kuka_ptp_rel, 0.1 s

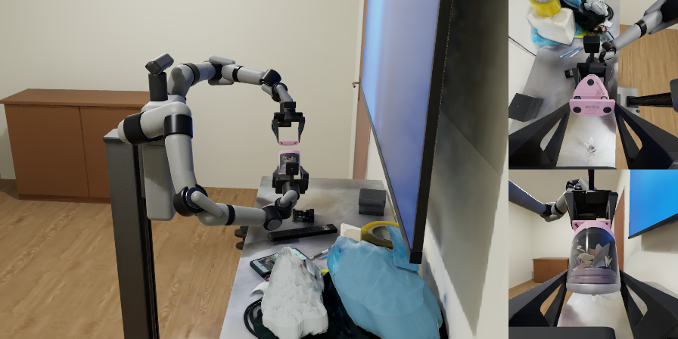R joints -18 32 -42 -90 55 -26 -69, 424 44 181, -8 92 39, 100 9 -1, 76. L joints -63 72 -48 -123 47 32 -56, 417 89 276, 6 -66 -75, -99 -10 0, 70. Camera 467 -1758 836, -9 94 -34, 100 9 0

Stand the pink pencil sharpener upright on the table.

R: PTP_REL {A1 0.05, A2 -0.08, A3 0.01, A4 0.07, A5 -0.05, A6 -0.01, A7 -0.06}
R: GRIP(34.9)
L: PTP_REL {A1 0.06, A2 0.01, A3 0.04, A4 -0.02, A5 -0.02, A6 0.01, A7 0.05}
L: GRIP(63.2)
